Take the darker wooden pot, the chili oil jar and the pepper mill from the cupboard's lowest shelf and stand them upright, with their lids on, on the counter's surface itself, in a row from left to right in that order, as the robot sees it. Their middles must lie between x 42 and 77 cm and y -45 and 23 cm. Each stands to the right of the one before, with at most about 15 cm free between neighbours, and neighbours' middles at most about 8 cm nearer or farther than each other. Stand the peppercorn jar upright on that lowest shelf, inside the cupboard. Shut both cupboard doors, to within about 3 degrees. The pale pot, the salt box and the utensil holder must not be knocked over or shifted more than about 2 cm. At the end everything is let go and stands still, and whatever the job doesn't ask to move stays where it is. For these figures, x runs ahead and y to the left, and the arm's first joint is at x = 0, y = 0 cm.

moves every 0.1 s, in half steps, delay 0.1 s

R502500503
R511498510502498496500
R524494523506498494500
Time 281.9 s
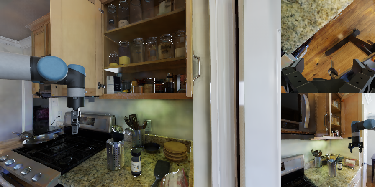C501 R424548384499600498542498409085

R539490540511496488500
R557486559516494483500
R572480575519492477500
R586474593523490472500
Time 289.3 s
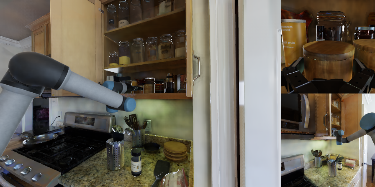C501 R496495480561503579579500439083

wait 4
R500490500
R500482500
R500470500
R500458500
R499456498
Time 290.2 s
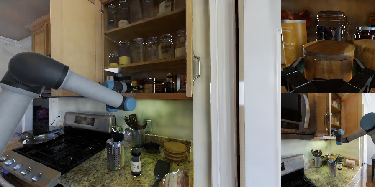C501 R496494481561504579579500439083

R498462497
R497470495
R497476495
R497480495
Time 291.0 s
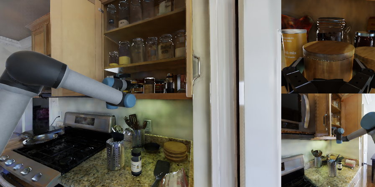C501 R496490481561503579579500439083

R499498498
hold
hold
R503504501
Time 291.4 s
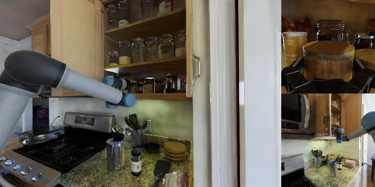C501 R495489480561503579579500439083

R503504501
R503504501
R501504502
R501504502
R501504502
R501504502
R489504497
R454500486500498500490
R402496467500496500490
R344492441500494500490
R290494411500492500490
R250500382500492500490
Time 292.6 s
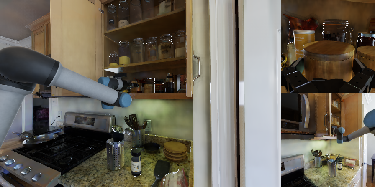C501 R486489477560503580580500440083

R296502398502492499490
R286514378502492499490
R284526363502492499490
R329524387500494500490
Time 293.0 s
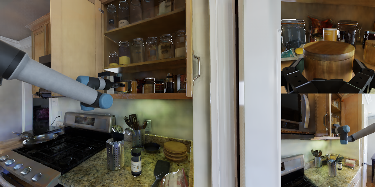C501 R459490464557503582582500443083

R327534372500494500490
R337540370500494500490
R350542372500494500490
R380538393
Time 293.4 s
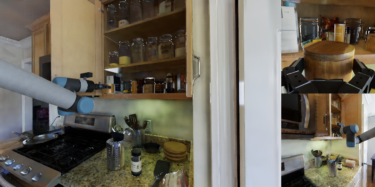C501 R438494450555503583583500445083

R418526424
R452516452
R474508474
R487504487
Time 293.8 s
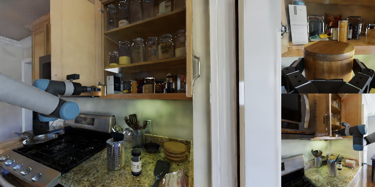C501 R427497439554503584584500446083

R493500493
R495500496
R498500497
R499500498
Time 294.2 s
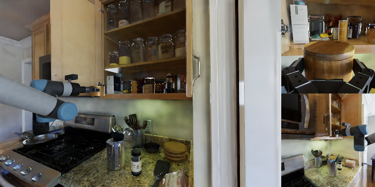C501 R426498438554503584584500446083

R499500498
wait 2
R502504503
R504518514
R508540528500502500490
R512570546
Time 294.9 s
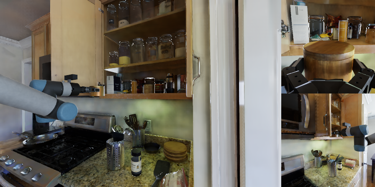C501 R425498438554503584584500446083

R515604562500506500490
R514638572500508500490
R508670577500510500490
R500700575500510500490
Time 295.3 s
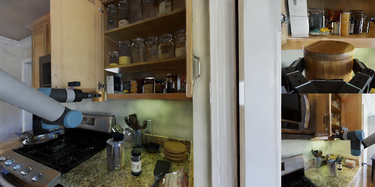C501 R427511446556502583583500444083

R489726566500512500490
R478748551500512500490
R479696534500510500490
R470708516498510501490
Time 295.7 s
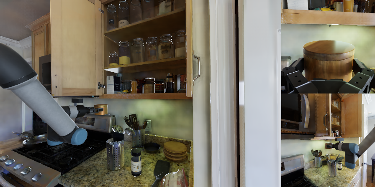C501 R426534453559502581581500441083

R463718497498510501490
R453740477498510501490
R447754455500512500490
R457698456500510500490
